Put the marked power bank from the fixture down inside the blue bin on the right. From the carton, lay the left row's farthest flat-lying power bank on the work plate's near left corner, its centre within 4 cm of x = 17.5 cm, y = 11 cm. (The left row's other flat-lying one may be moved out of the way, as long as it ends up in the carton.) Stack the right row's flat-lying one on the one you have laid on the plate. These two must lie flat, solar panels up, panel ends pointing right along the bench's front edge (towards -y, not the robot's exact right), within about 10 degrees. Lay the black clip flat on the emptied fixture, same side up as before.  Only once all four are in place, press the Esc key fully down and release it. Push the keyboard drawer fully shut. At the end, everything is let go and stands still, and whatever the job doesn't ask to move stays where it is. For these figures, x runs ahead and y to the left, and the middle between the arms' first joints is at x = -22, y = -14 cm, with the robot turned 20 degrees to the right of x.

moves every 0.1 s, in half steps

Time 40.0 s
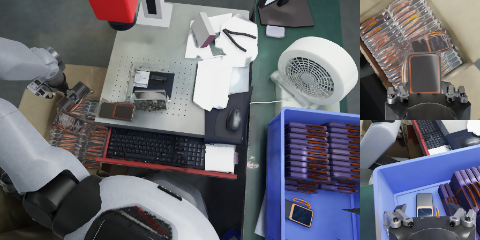C574 R618690221446582521536500593087e594587161 L380742345487599498419491558068e390586304

L523420480502426499490
L530426481500424500490e542438477
L539434480499426498490e562440488
L537438479499428503490
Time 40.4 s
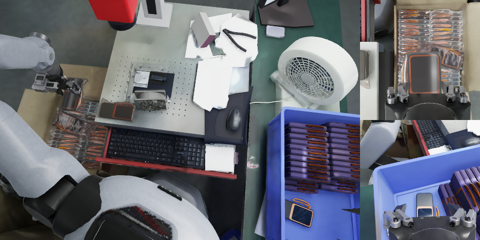C574 R618690221446582521536500593087e594587161 L386728342491599492400491503067e398574299

L546446472498426501490
L556450473500426500490
L563458474500426500490
L569464473498426501490
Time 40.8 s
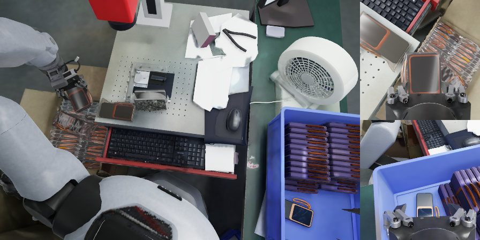C574 R618690221446582521536500593087e594587161 L398718337498599489415492447067e413565297

L583474467498428501490
L593480469498428501490e549472477
L607490465497428499490e532476475
L619492470501428497490
